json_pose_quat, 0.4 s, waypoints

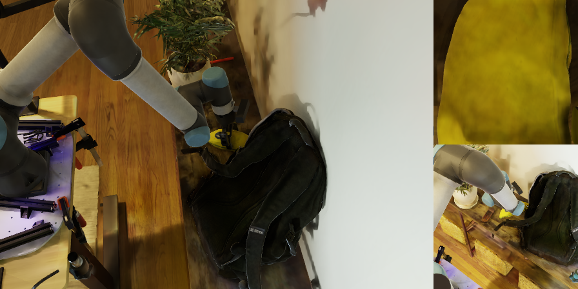R 671 106 336, 20 -18 -96, -46 -88 7, 85. Camera 469 -583 1333, 11 56 -82, 98 -20 0
{"arm": {"position": [0.671, 0.106, 0.336], "rotation": [0.065, 0.963, -0.233, 0.119], "gripper": 0.085}}

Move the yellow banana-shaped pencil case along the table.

{"arm": {"position": [0.670, 0.104, 0.331], "rotation": [0.066, 0.963, -0.234, 0.115]}}
